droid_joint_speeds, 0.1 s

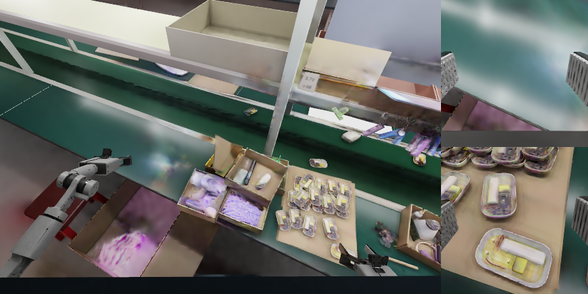R joints -122 66 37 -89 93 -54 -42, 263 -470 88, 81 -4 -58, -5 -100 -1, 81. L joints 75 104 -93 -79 10 44 -18, 607 433 161, 74 0 -67, -3 -100 -3, 81. Torso joints 283. Base. Camera 60 0 889, 64 0 -77, 0 -100 0

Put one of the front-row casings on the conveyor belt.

[0.00, 0.00, 0.00, 0.00, 0.00, 0.00, 0.00, 0.00, 0.00, 0.00, 0.00, 0.00, 0.00, 0.00, 0.00, 0.00, 0.000, 0.040, 0.030, 0.10]
